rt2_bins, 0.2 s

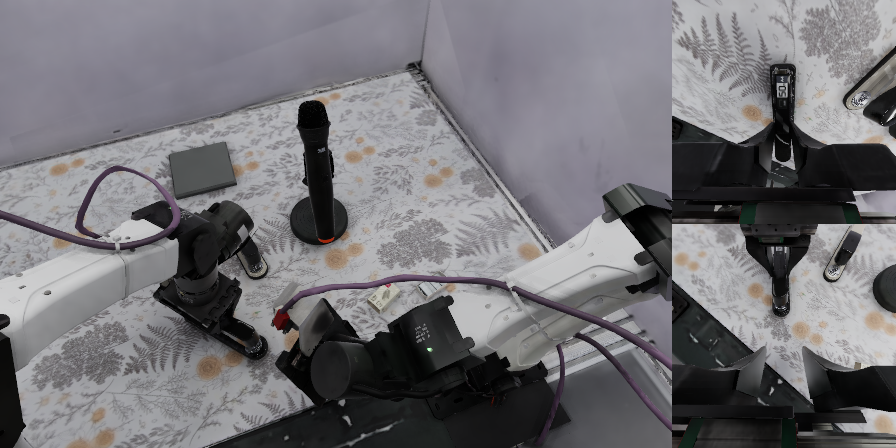R 103 -43 81, 63 54 -56, 65 -76 0, 56. L 218 66 54, 18 18 -97, 66 -75 -2, 26. Camera -124 -19 729, 55 -19 -82, -34 -94 -1

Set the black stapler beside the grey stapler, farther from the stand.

0 135 110 137 127 131 116 98 136 127 140 126 127 124 254
